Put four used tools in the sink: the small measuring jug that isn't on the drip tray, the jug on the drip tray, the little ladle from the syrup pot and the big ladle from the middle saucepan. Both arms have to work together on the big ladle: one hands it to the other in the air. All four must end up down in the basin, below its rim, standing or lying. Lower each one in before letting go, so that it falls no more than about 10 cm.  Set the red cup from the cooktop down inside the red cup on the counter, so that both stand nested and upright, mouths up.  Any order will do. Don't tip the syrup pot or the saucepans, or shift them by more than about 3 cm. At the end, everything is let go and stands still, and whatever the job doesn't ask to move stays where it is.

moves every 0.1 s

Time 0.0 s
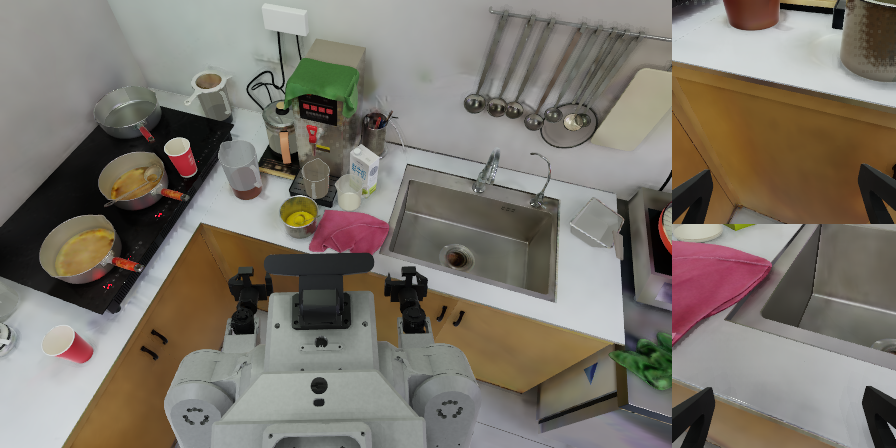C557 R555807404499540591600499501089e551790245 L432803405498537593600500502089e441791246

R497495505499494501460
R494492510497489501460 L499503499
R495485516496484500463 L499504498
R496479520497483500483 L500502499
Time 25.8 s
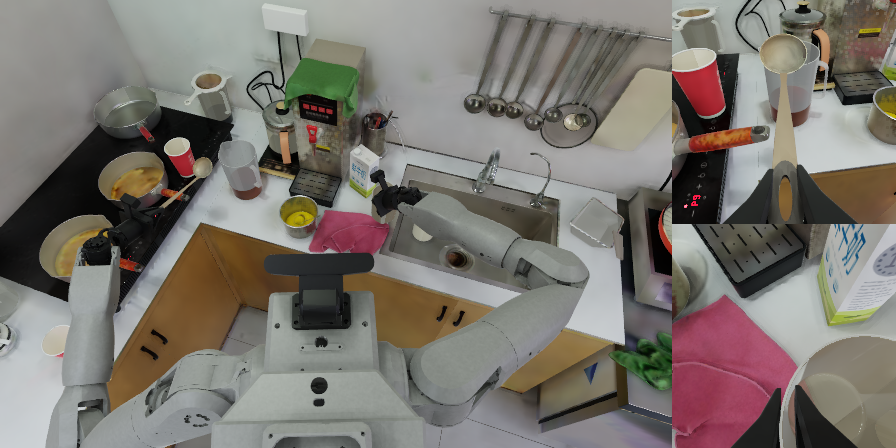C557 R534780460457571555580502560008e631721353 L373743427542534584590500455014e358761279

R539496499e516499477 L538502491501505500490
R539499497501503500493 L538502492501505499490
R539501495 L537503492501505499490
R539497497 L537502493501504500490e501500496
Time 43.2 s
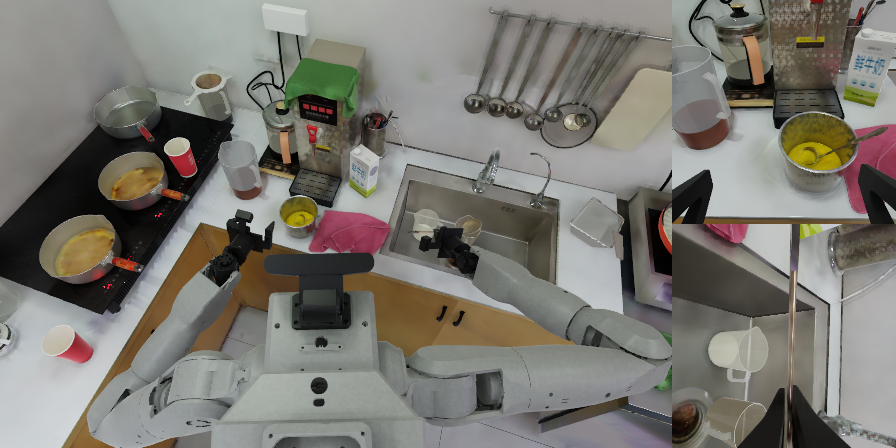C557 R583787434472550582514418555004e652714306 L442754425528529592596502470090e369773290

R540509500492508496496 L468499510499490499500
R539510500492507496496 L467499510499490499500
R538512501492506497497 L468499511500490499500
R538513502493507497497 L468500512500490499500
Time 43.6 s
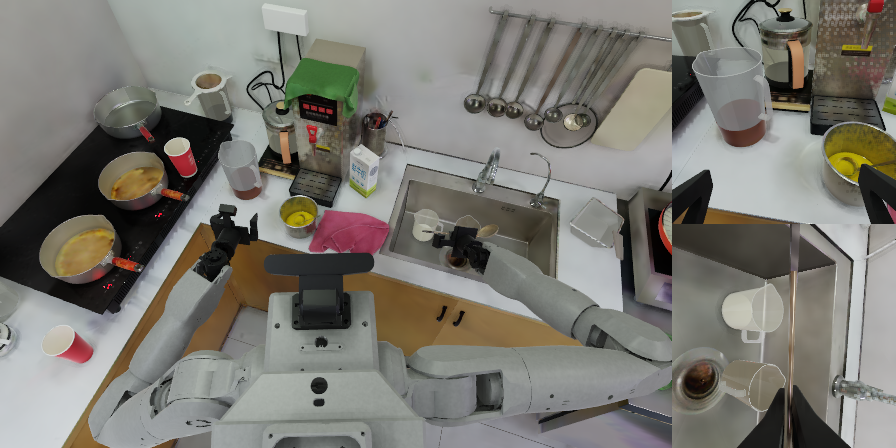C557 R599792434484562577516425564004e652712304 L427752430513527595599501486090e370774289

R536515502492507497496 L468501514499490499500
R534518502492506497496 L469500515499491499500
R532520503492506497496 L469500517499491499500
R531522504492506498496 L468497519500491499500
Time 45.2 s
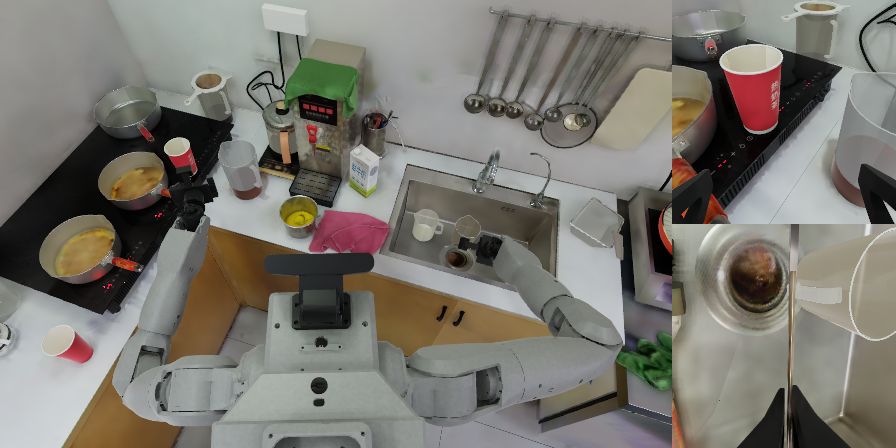C557 R636836439503589544530457585004e642735320 L384755465473532591596500528090e377775317

R511535506493502501497 L480501531500495499500
R510536505493502500496 L480500531500495499500
R509535505493503500497 L480500530500494499500
R507532505494502500496 L484501528499495499500
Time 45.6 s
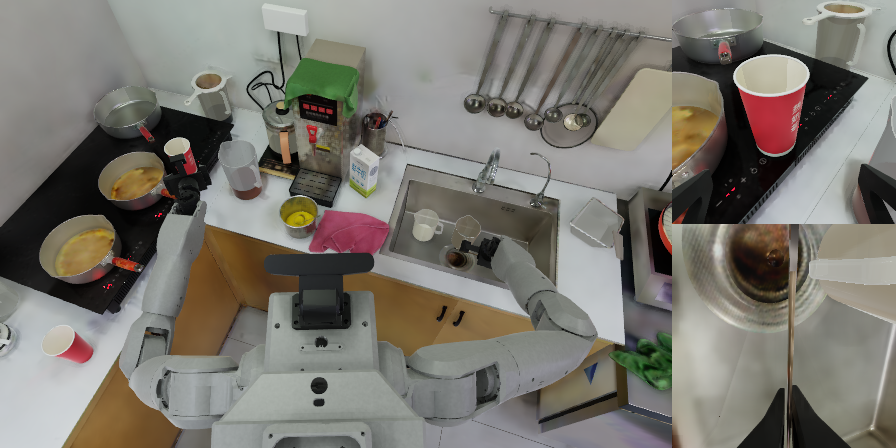C557 R641850441505593535533465588004e635744327 L375756477466533588593500536090e379773327

R504521504496501500496 L491500519500497499500
R503517504497501500496 L492500514500498499500
R503516504e486515509 L493502512500498500500
R506515503498501500496e487514509 L494503512499498500500
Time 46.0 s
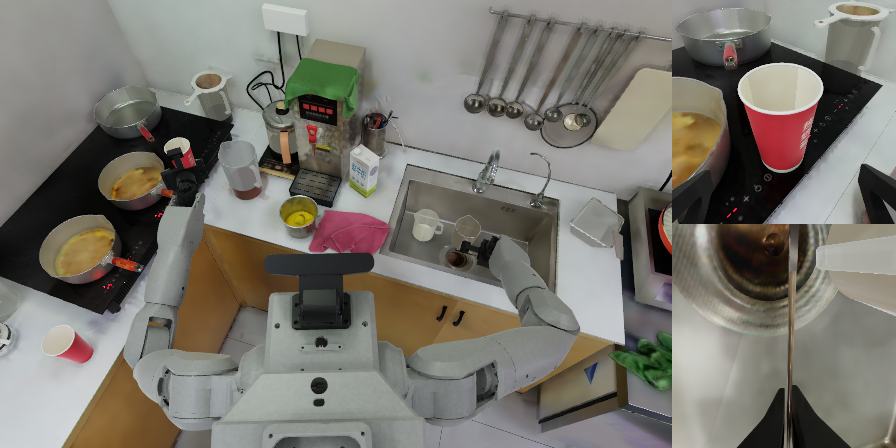C557 R644855443505594532535468588004e630749332 L372756482464534587592500539090e381772332

R500515499 L496500510
R498516497 L499499505
R499511499
R500510499
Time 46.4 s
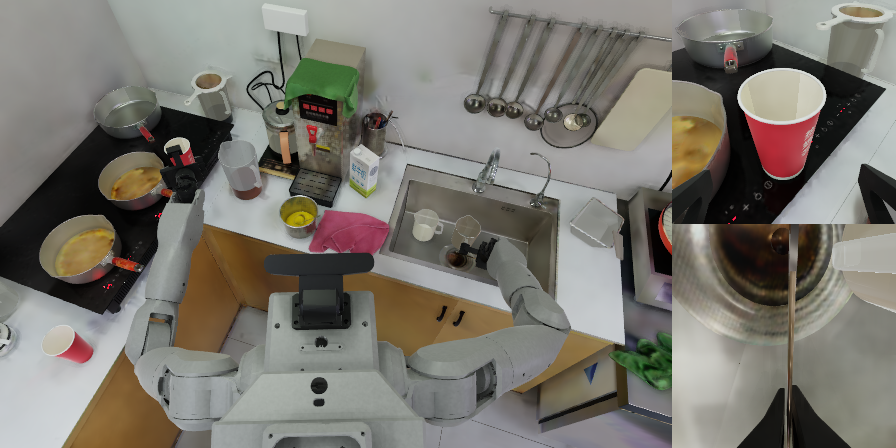C557 R643860443505595531535470588004e627752334 L371756484463534587592500539090e381771334

R500509500
R500509500
R499508501
R499505501
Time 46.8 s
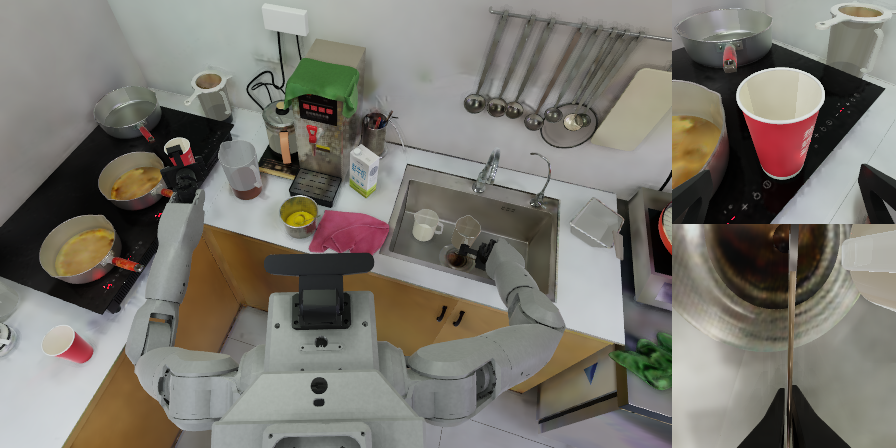C557 R643863443504595531536470588004e625753336 L371756484463534587592499539090e381771334

R500502500
hold
hold
hold
R501501499499499499534
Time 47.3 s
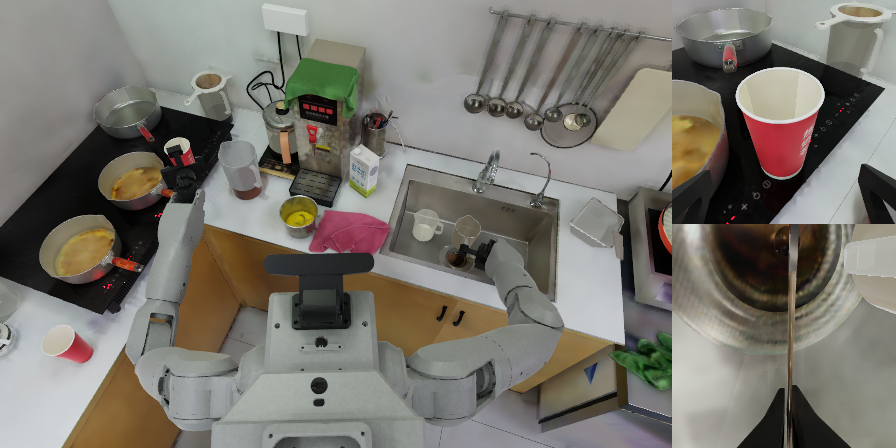C557 R643863443505595531535470589008e624754336 L371756484463534587592499539090e381771334

R500501499500499499534
R500500500500500500526
R500501499499500500507
hold
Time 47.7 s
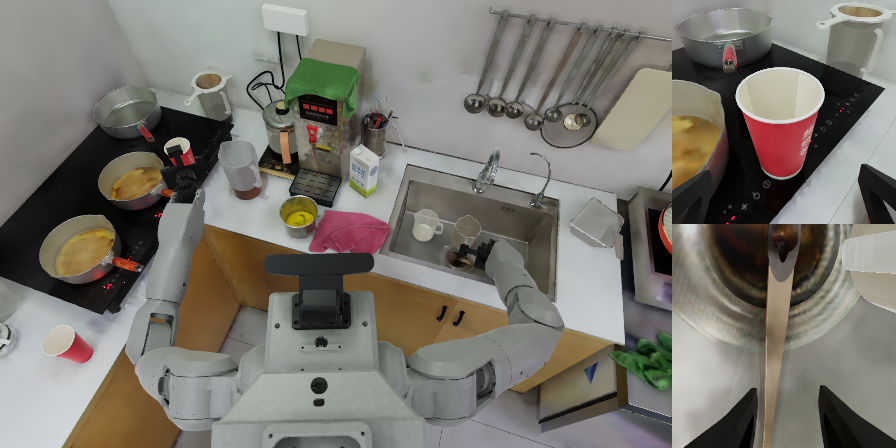C557 R644863443505595531535470589037e624754336 L371756484463534587592499539090e381771334

hold
hold
R498485496
R498468493
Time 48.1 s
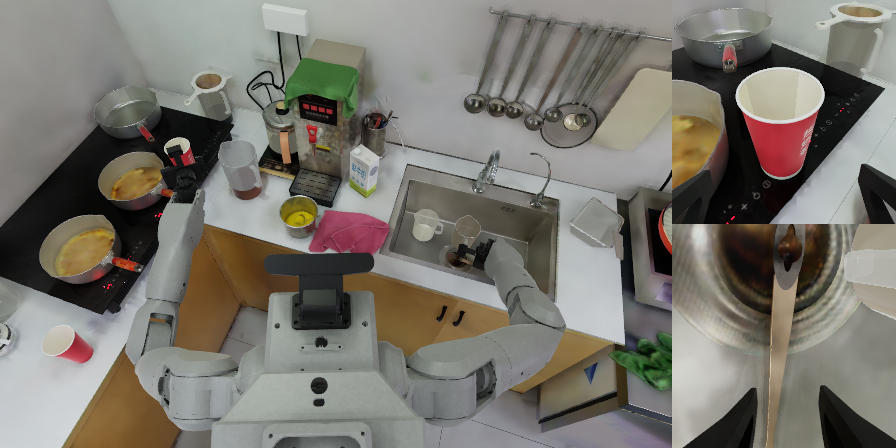C557 R640861443504595530534471589037e627752334 L371756484463534587592499539090e381771334

R498453490502501501500
R503445490504504501500
R497447486506507502500
R486452485508508503500
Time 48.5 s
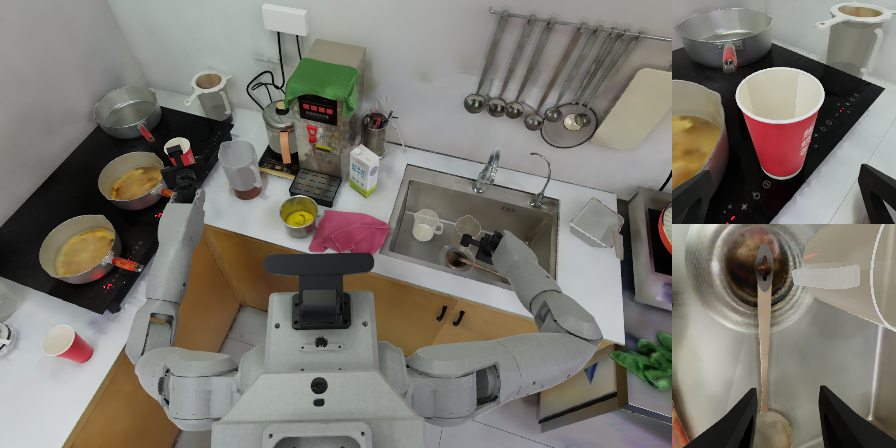C557 R639842441504593536539466585037e637741325 L371756484463534587592499539090e381771334

R479457483508507504500
R476459482508507504500
R477458483508508504500
R478457484508508504500e514476473
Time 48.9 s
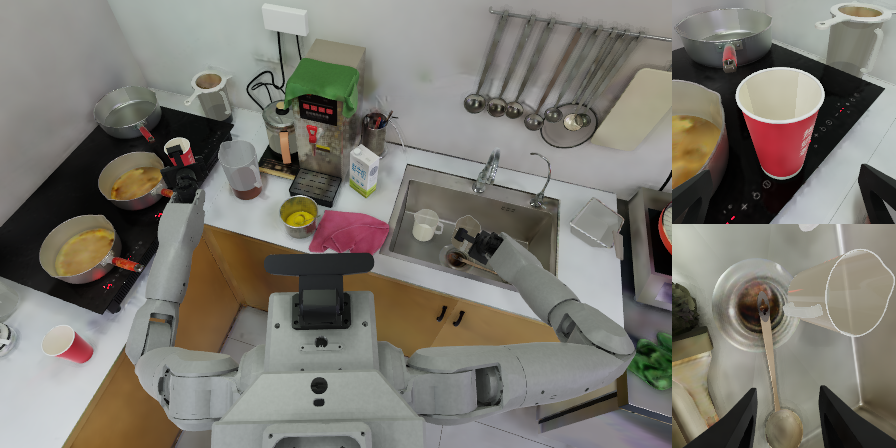C557 R626822437501587549552458574037e646730313 L371756484463534587592499539090e381771334

R478459486507507504500e512478477
R473462485507507505500
R470470482504505505500
R472474485503505505500
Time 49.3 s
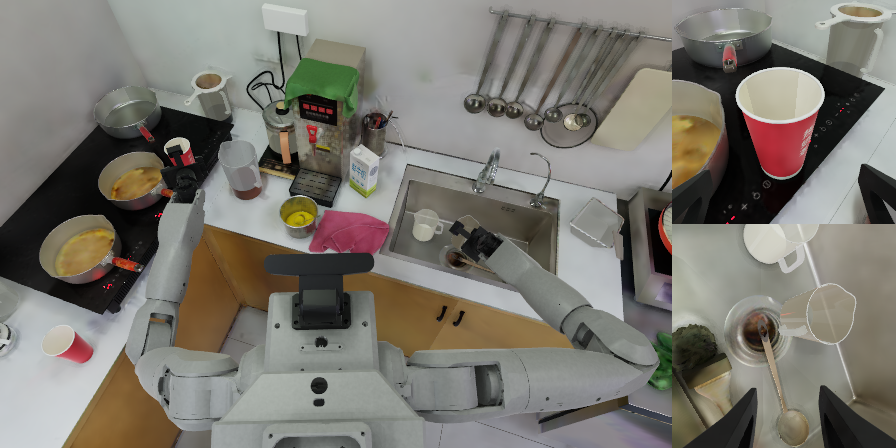C557 R615807433500582557562455564037e650722307 L371756484463534587592499539090e381771334

R472474489503504505500
R473474491503504504500
R473478493503503504500
R472481492502502505500
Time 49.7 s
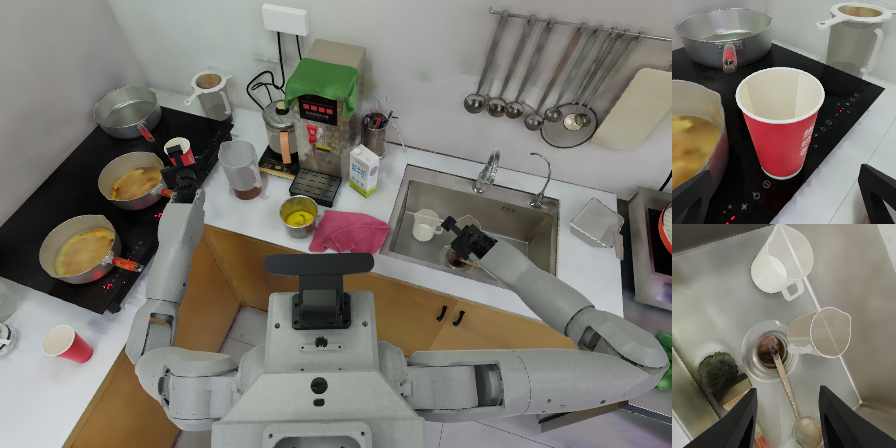C557 R604796431497579562569457558037e651719305 L371756484463534587592499539090e381771334

R471483492501502505500
R472482493501502504500
R470482495501502504500
R469484495501501505500
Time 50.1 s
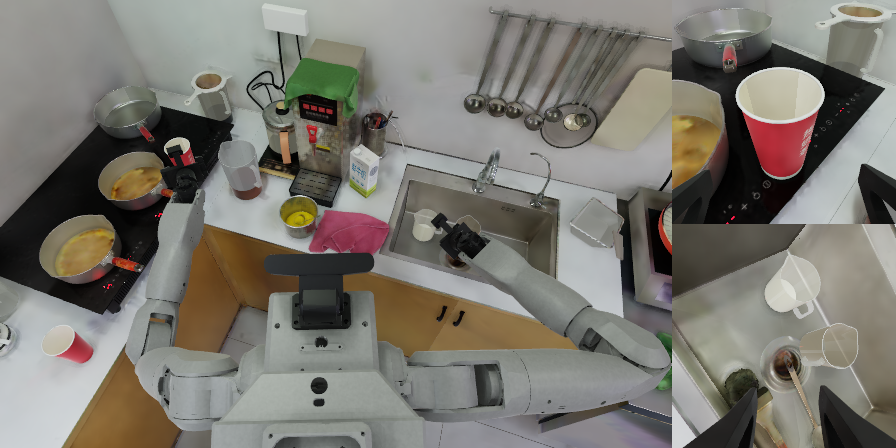C557 R593789428495577564573460555037e651718305 L371756484463534587592499539090e381771334

R468486495501501505500
R466487495501501506500
R464487495500500506500
R464487495500500506500
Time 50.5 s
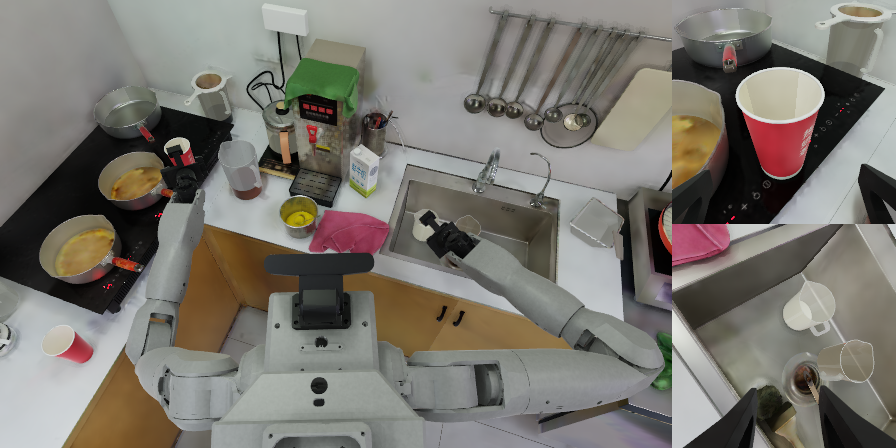C557 R581784427490576564576464554037e650721306 L371756484463534587592499539090e381771334

R465488496500500506500
R464488497500500506500
R464488497500500506500
R463487496500499506500
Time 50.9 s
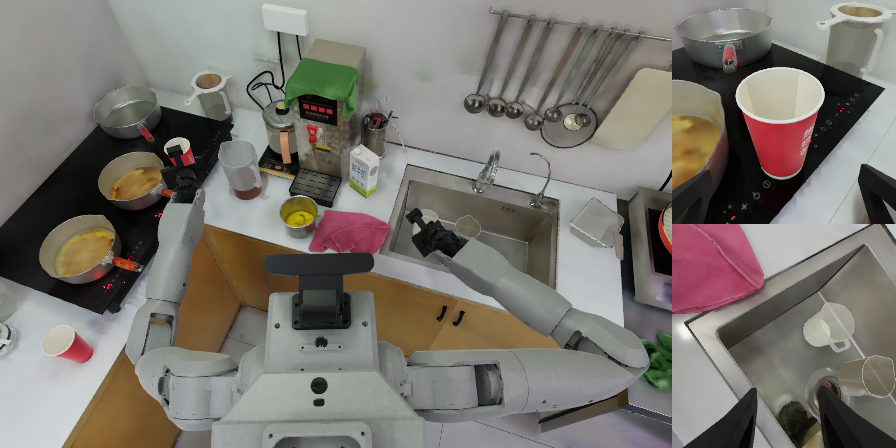C557 R566779425484574565579471553037e647728310 L371756484463534587592499539090e381771334

R464487496500499506500
R464487497500500506500e492512515
R463488497500500506500e492511518
R462485499500499506500
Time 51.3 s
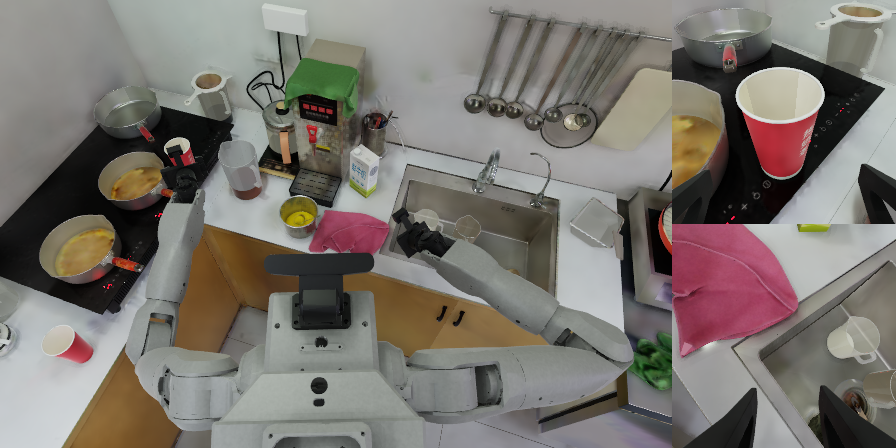C557 R553775423479574564582477553037e644734315 L371756484463534587592499539090e381771334

R462481502501499506500
R463486500500499505500
R462490499499498505500e488511523
R461491499499497506500e489506525
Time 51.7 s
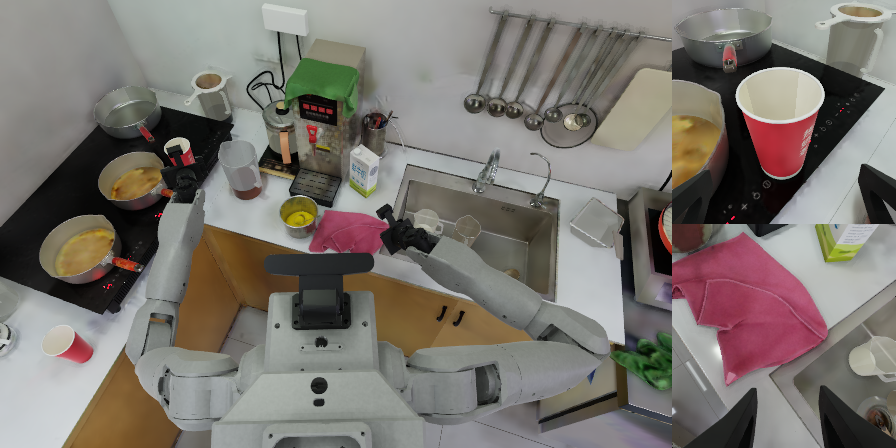C557 R539772422473573562582484555037e638742322 L371756484463534587592499539090e381771334

R462486504500497505500
R463481509501498505500
R461490507499496505500e483509530
R460496504497495505500e484503531
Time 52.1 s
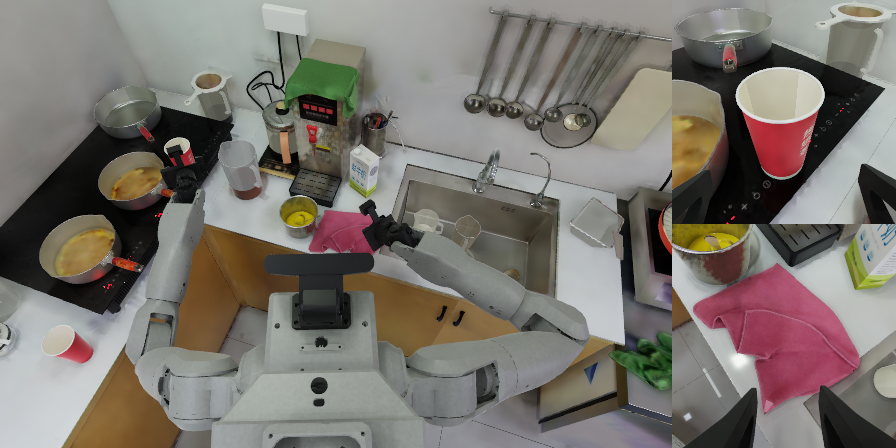C557 R524769422465572560580490559037e632746332 L371756484463534587592499539090e381771334

R463495510497495503500
R466487518500495503500
R464495515498493503500e481498533
R466503512496493502500e484492532
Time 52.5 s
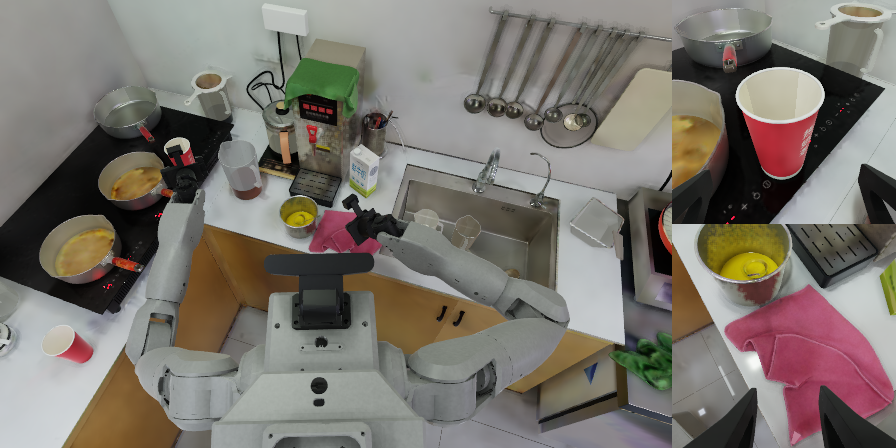C557 R510768426458573554576495565037e625747343 L371756484463534587592499539090e381771334

R478499511498495501500e491487525
R483490516500497501500
R483493512499496501500
R483500508498496501500e493487519
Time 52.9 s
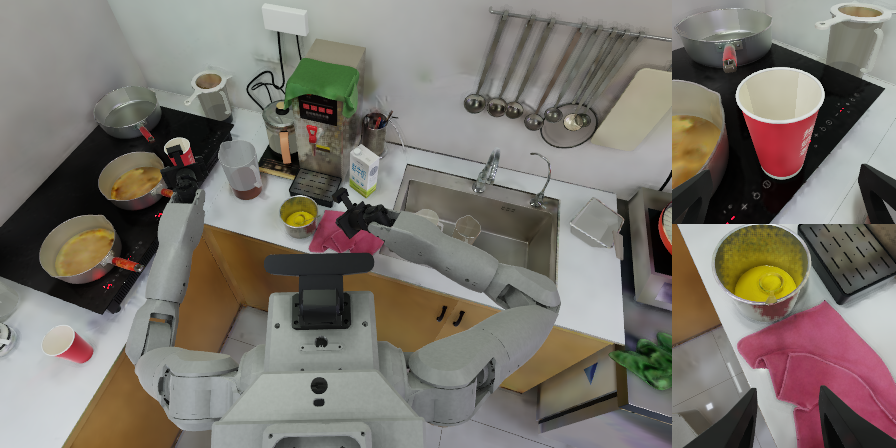C557 R503767431454573550572498569037e621744351 L371756484463534587592499539090e381771334

R485503505498497501500e497482518
R492496506
R497490511502500500500
R496496507501499500500e501483511
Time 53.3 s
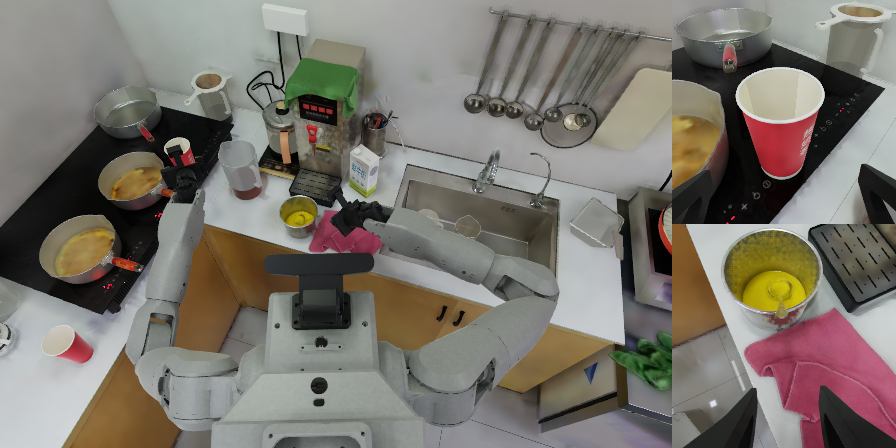C557 R500767432452574548570499571037e620739355 L371756484463534587592499539090e381771334

R492502502499498500500e501480513
R493498504499498501500
R495489510
R494495507500499501500e499483511
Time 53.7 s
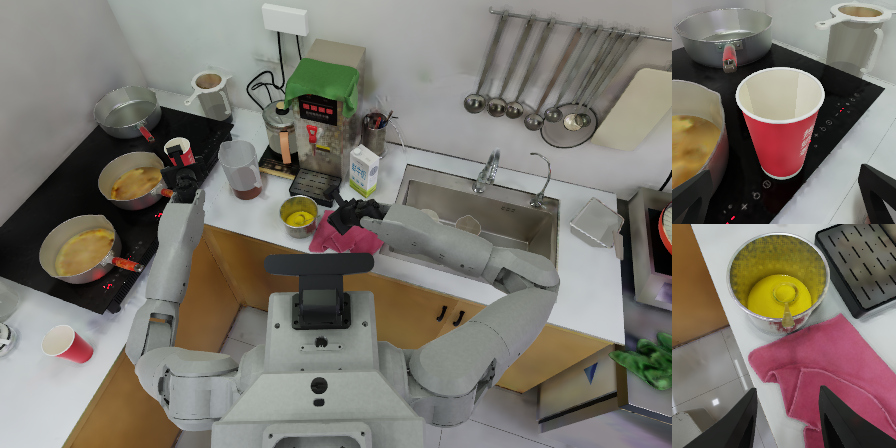C557 R497767434451574547569500573037e620735359 L371756484463534587592499539090e381771334

R494502501e501479511
R498499502
R502489508
R501494504
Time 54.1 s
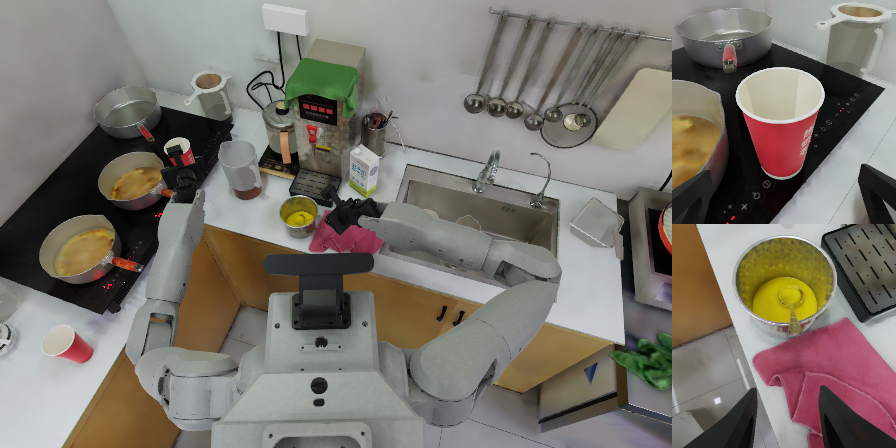C557 R495767434450574545568501574037e620730362 L371756484463534587592499539090e381771334

hold
R501503499
hold
hold
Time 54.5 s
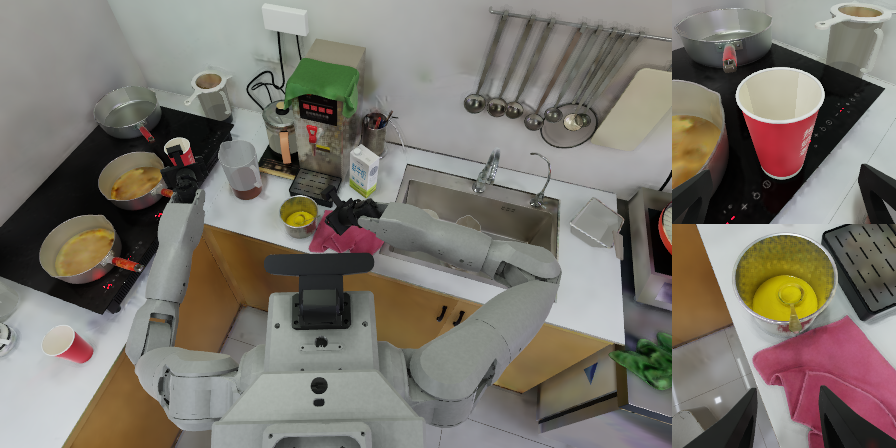C557 R495768434450574545568501574037e620730362 L371756484463534587592499539090e382771335

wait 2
R495506506 L495504510
R491513512 L491507520
R486519517 L486509528
R481521517e482496519 L485505531501499499500
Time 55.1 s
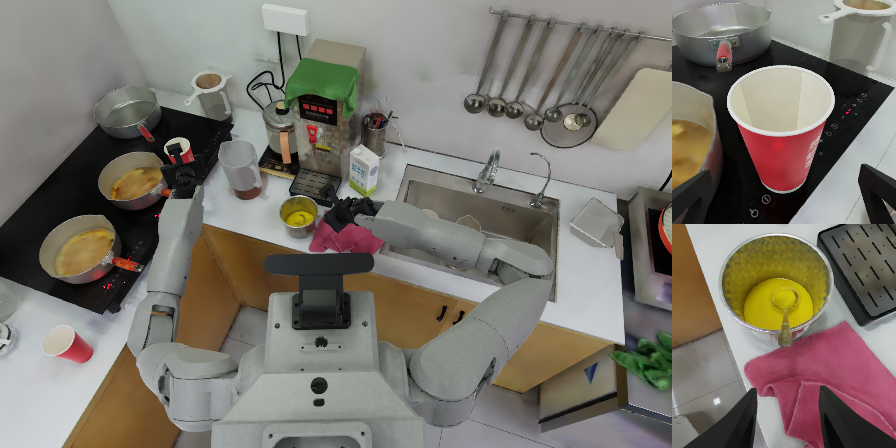C557 R494772438451574545568501573037e617731364 L368760490464535586592500539090e382769338

R486514511e489490515 L490500520
R489507512 L493500517
R487500517 L494501518
R492507512 L495505514
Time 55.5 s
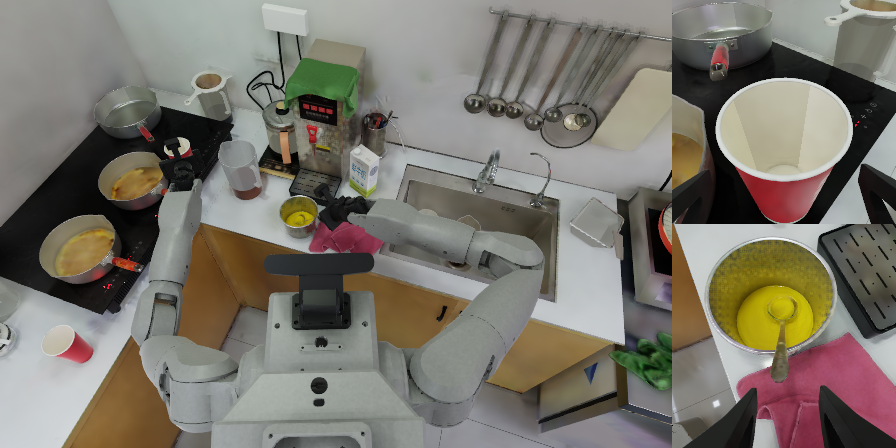C557 R489778444451574546569501573037e612729369 L364763499463535586592499540090e384766345

R491511505e491495509 L495501513
R491511503e492494509 L496501513
R492506507 L497499514
R492498508 L498500509
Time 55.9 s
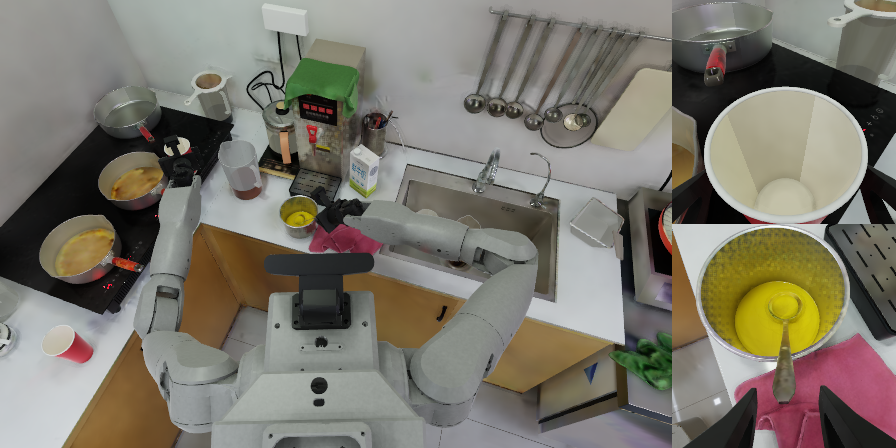C557 R487783445451575545568501573037e609729371 L362764503463535586592499540090e386764349

R494501504 L498500507
R495504503 L498500507
R495504504 L498500508
R495505503 L498500508
